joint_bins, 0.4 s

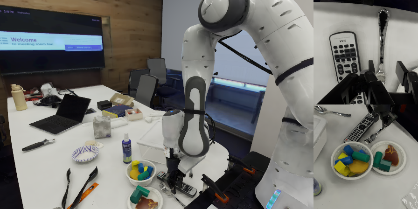R joints 11 38 3 -149 -19 177 28, 326 119 64, -15 -1 -99, -6 100 0, 38. Camera -33 559 648, 71 -62 -34, -65 -76 2

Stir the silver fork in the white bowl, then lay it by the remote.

134 149 123 140 128 138 129 92
